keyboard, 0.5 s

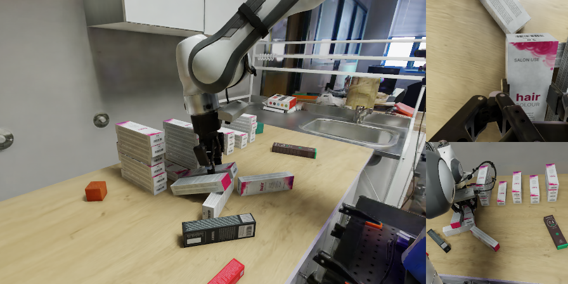R 12 302 578, 20 98 -8, -42 1 -91, 45. Camera 365, 1 35 94, 100 -2 0

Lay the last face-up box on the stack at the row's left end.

> a9 r80 w1 i1 e1 j2 x40
